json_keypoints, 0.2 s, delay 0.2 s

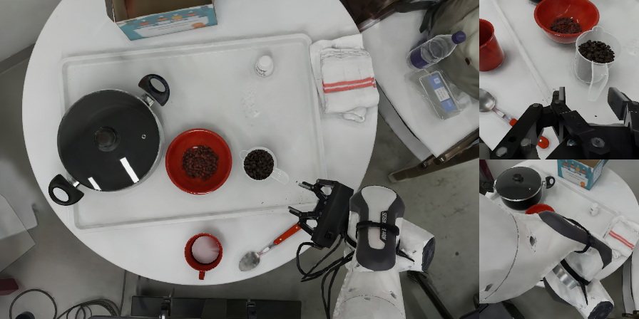R 486 -208 121, 30 69 -66, 93 -38 3, 56. Camera 456 -77 1485, 8 1 -100, 4 -100 0
{"arm": {"points": [449.9, -290.6, 200.6, 450.6, -193.7, 120.4, 520.7, -222.1, 122.3]}}

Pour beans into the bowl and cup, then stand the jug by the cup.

{"arm": {"points": [461.3, -296.5, 191.0, 476.2, -193.2, 120.8, 542.1, -230.6, 120.5]}}
